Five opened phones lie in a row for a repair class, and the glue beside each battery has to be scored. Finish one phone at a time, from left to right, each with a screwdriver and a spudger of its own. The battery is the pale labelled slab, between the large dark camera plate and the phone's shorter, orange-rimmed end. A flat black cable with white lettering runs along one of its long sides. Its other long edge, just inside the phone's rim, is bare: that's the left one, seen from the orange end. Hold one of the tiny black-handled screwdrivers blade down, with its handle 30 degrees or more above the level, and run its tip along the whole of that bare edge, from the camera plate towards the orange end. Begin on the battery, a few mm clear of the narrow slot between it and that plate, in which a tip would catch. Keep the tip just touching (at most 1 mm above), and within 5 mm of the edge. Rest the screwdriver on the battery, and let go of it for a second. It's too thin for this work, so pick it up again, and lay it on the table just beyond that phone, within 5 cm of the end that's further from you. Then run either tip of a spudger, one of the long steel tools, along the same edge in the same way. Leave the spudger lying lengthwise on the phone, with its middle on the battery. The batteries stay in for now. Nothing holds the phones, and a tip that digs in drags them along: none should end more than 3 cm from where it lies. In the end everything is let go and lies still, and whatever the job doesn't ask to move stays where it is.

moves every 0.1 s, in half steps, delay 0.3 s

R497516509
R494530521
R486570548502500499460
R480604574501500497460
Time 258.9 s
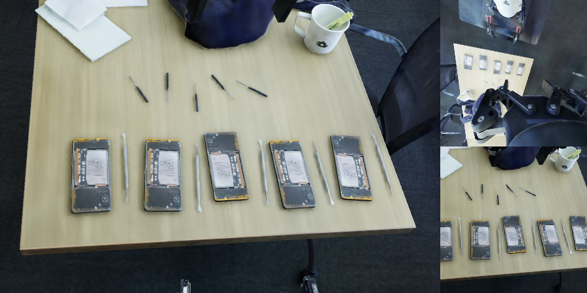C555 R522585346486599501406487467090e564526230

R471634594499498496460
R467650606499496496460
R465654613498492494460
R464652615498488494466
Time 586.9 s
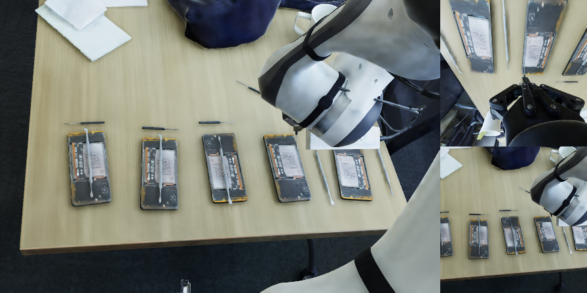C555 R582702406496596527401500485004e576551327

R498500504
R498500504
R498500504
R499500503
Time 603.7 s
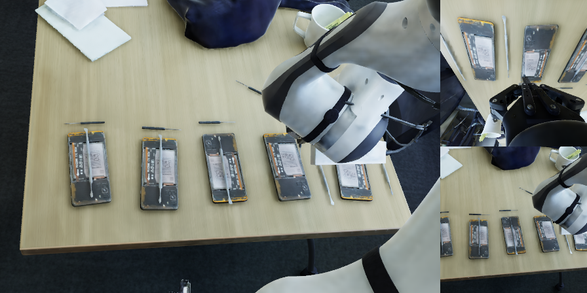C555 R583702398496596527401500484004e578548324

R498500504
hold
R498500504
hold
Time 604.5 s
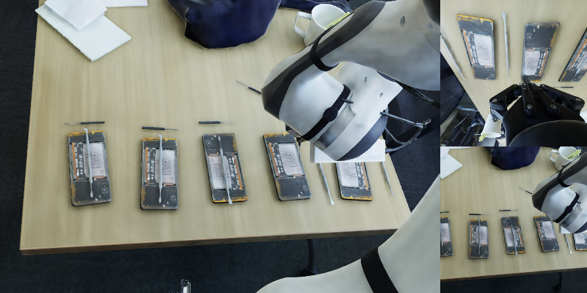C555 R583702399496596527401500484004e578549324

R498500504
R498500504
R498500504
R498500504
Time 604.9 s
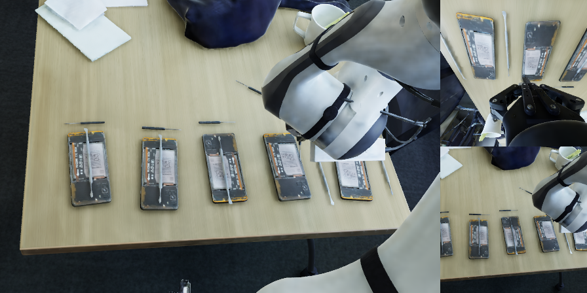C555 R583702399496596527401500484004e578549324

R499500503
R501500504
hold
R501500504
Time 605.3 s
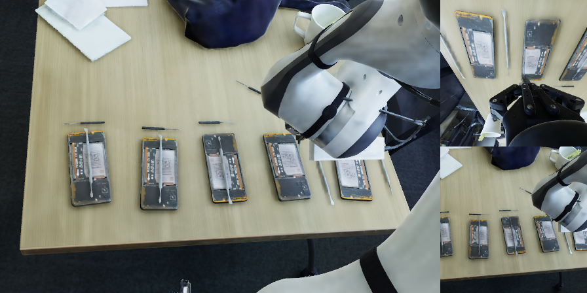C555 R583702400496596527401500484004e578549325

hold
R498500504
R498500504
R498500504
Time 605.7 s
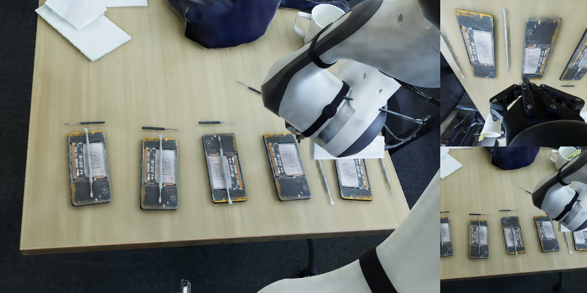C555 R583702400496596527401500484004e577549325

hold
R499500503
R501500504
R501500504
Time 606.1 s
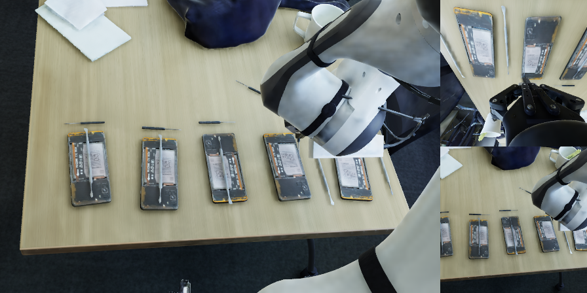C555 R583702401496596527401500484004e577549325

R501500504
R499500503
R498502504
R498502504
R498500504
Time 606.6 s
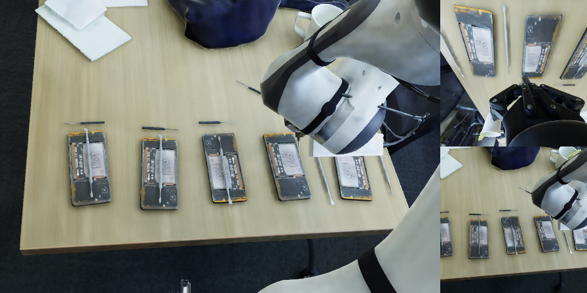C555 R583702402496596527401500484004e577549325

R501500504
R501500504
hold
R499500503
